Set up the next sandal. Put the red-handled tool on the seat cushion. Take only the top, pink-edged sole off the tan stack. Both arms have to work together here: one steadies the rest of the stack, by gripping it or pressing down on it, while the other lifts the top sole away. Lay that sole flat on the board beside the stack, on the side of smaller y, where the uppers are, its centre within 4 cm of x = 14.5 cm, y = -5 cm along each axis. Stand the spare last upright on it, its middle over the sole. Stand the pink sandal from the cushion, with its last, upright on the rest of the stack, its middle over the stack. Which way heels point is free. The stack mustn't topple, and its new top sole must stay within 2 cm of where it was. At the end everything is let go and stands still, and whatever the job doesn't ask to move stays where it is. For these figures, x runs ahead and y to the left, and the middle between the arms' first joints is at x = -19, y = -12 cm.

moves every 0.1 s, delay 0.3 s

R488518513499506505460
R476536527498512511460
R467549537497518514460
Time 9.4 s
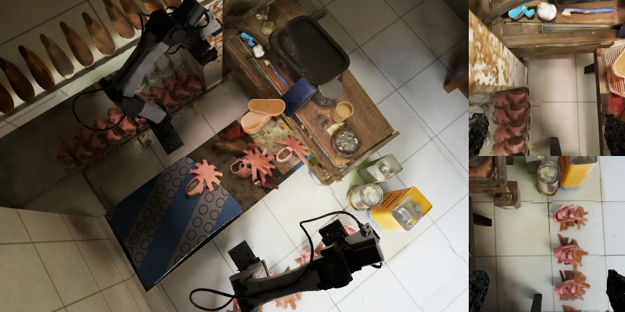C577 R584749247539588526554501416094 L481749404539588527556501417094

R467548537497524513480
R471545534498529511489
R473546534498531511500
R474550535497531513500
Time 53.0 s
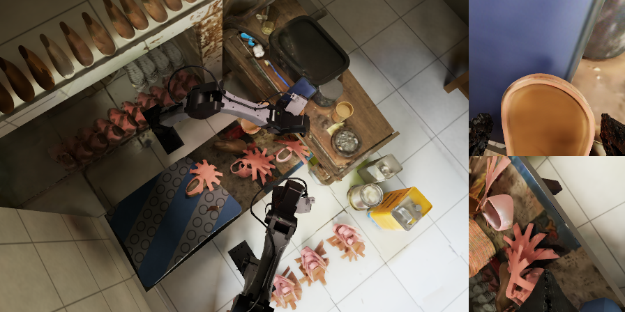C577 R544787287513588547496547412000 L564807372543565562582500443087

hold
hold
L500500501
L501501502
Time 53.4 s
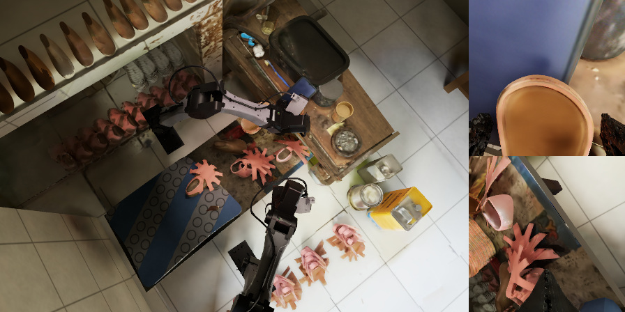C577 R544787287513588547496547412000 L565807372544565562582499443087

L501501502500500500495
L501501501500500500495
L501500501500500500493
L501499500500500500493
L501499500500500500493
L501499500500500500493
L501498500500500499493
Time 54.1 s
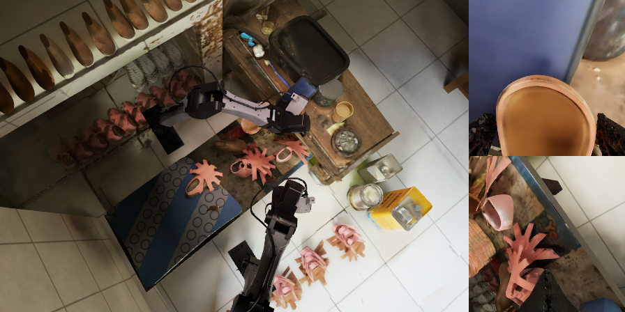C577 R544787287513588547496547412000 L565808372544565562582499443080

L501498500500500499493
L501498500500500499493
L501498500500500500493
L501498500500500499495
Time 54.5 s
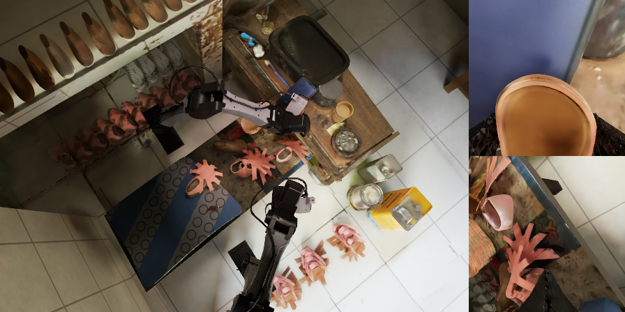C577 R544787287513588547496547412000 L565808372544565562582499443070

L501498500500500499495
L498496498500500500506
L495493496
L492490494
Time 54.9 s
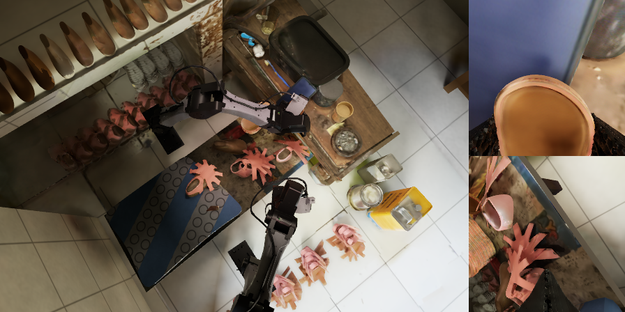C577 R544787287513588547496547412000 L565808372544565562582499443068

L489488492500501500500
L489488493
L489488495
L490488495
L490488495
L490488495
L493488495
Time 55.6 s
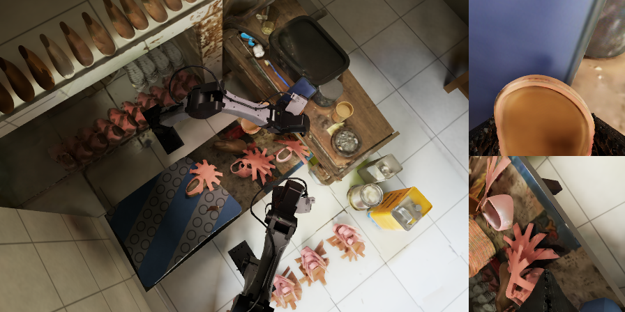C577 R544787287513588547496547412000 L565808372543565562582500443068

L497489496
L498494498
hold
L498502501
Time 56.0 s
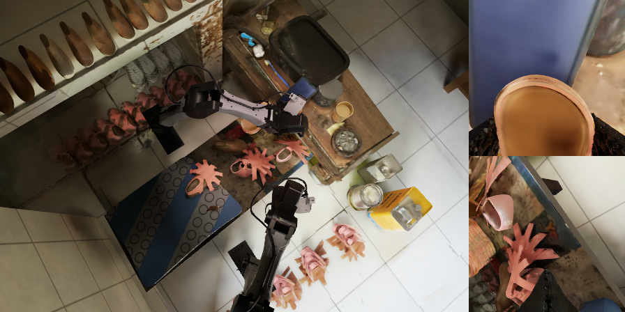C577 R544787287513588547496547412000 L563806371544565562582500442068

L499502501
hold
hold
hold
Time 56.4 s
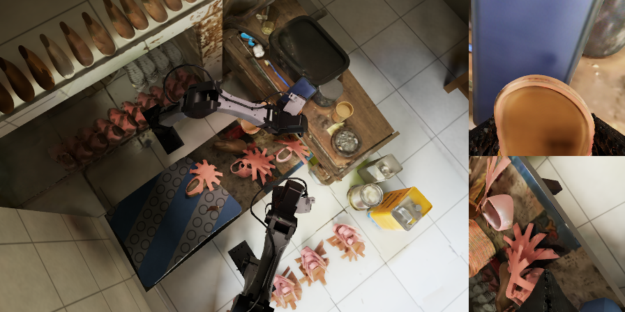C577 R544787287513588547496547412000 L562805371544565562582499442068

L496504496500500505500
L492507491499501509500
L489510487498501512500
L491510484496501513500
L491515483494500514500
L489523483493500516500
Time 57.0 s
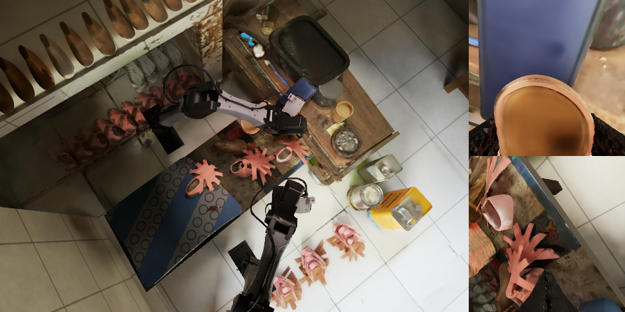C577 R544787287513588547496547412000 L560806370540567562582504442068

L485532484492499519500
L482536484492499520500
L482534484491498520500
L483531485491498518500
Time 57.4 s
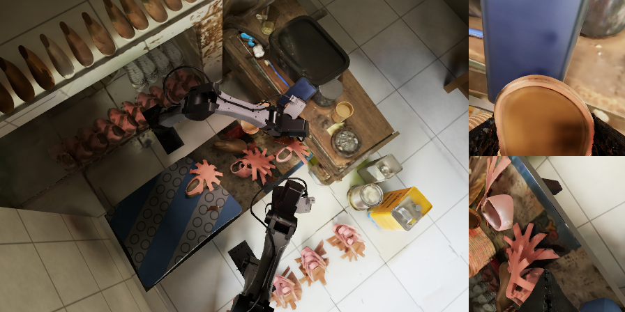C577 R544787287513588547496547412000 L558803366535573559581508442068

L487526488493499514500
L487526489493499513500
L489526489494499512500
L491526489494499512500
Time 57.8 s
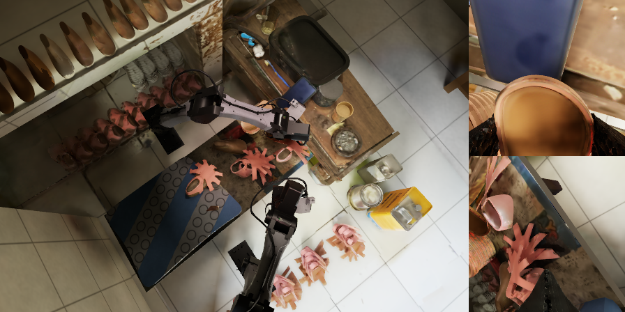C577 R544787287513588547496547412000 L554808362524580555581514443068

L493523491495499510500
L492523491495499510500
L492522491495499510500
L492523490494499510500
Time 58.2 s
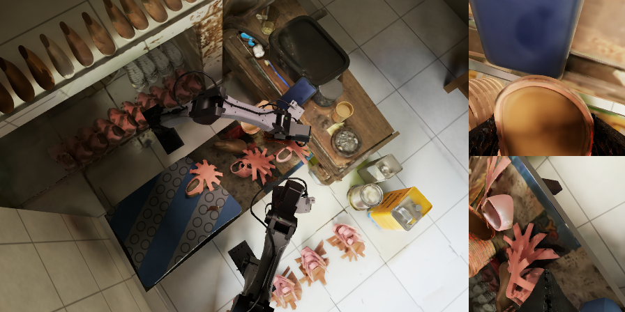C577 R544787287513588547496547412000 L552811360518584551581517443068

L491524490494500510500
L492522491495500509500
L494520493497500508500
L495519494497500507500
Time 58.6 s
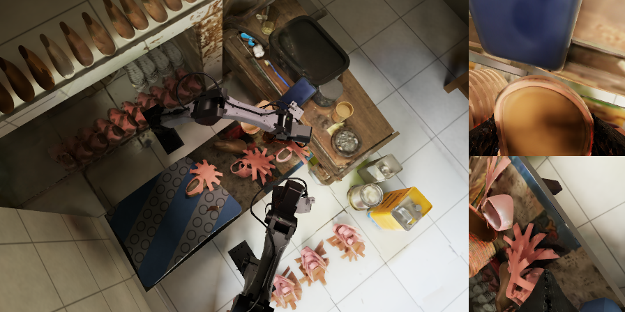C577 R544787287513588547496547412000 L551812359514586549580519444068

L496518495498500507500
L496518495498500506500
L497518496498500506500
L496516496498500505500
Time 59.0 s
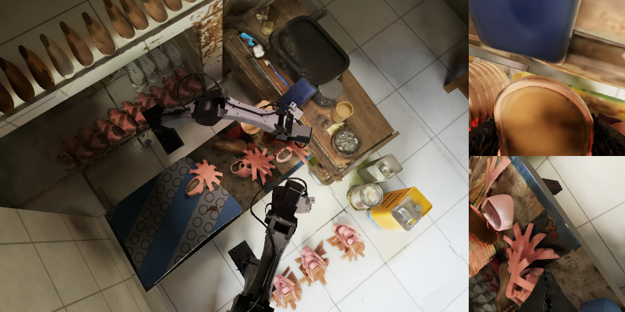C577 R544787287513588547496547412000 L550813358512587547580519443068

L497510497499500504500
L499502499
hold
hold
